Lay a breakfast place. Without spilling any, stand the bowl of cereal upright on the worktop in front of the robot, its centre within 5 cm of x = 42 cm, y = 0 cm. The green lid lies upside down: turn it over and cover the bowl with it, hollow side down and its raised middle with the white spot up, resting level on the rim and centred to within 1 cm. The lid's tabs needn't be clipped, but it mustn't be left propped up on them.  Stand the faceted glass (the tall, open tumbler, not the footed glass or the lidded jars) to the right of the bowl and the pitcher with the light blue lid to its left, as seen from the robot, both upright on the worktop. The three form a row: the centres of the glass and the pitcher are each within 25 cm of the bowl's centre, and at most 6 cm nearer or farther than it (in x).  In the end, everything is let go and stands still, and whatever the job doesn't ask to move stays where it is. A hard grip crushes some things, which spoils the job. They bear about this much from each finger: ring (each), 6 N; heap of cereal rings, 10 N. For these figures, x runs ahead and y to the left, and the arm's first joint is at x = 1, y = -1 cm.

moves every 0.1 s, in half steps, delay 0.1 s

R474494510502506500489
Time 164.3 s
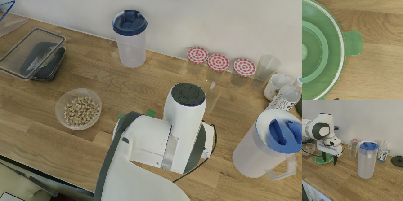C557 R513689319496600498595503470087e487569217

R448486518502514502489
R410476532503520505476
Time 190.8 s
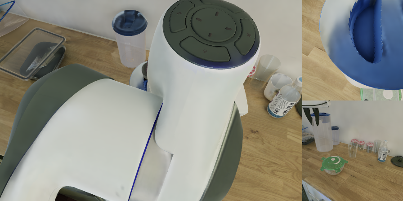C557 R502615308498597525599500510021e470581180

R394540515e499512482
R410566516
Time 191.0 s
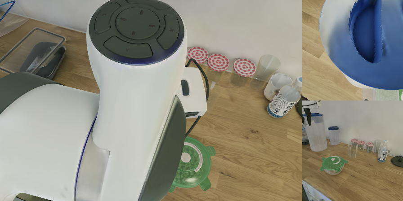C557 R490617309498597525599500510021e469582178

R450600510
R474610508
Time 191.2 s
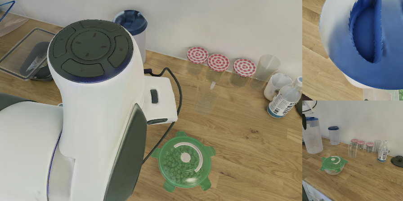C557 R481625310498597525599500510021e469583176

R493612505
R493610505
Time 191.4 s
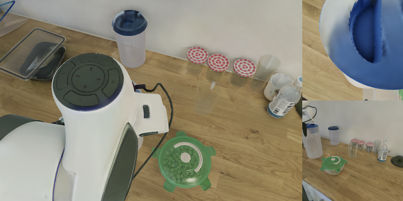C557 R480637310498597525600500510021e468584175

R497580506
R497556504
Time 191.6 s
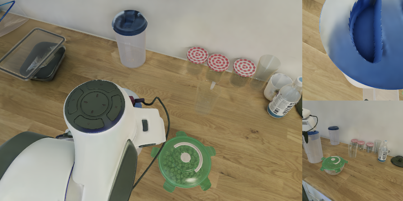C557 R479648310498597525600500510021e469584175

R499530506
R497526506
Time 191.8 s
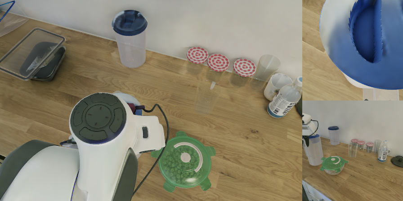C557 R479653310498597525600500510021e469584175

R501514506
R499502504
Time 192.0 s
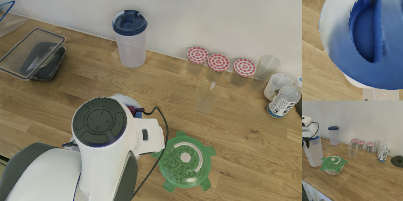C557 R479655311498597525600500510021e469584175

hold
hold
